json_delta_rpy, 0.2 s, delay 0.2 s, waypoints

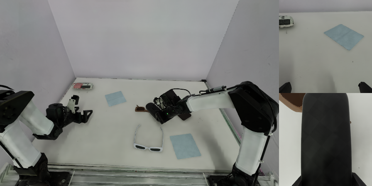R 341 -125 41, 42 27 -87, 58 -81 2, 60. L 357 340 67, 86 -33 -38, -32 -94 9, 95. Camera -172 9 674, 75 0 -66, 2 -100 2

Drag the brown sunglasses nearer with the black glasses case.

{"right": {"position": {"x": 29.7, "y": 20.5, "z": 70.0}, "rotation": {"roll": 9.7, "pitch": -11.1, "yaw": -1.8}, "grip": 0.21}, "left": {"position": {"x": 0.1, "y": 0.0, "z": 0.2}}}
